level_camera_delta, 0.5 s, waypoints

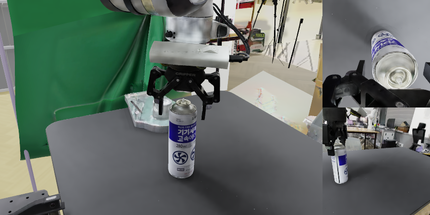R 45 296 570, -3 100 0, -99 -3 16, 88. Camera 442, 0 43 90, 100 0 0

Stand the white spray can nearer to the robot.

R501503499500501496501
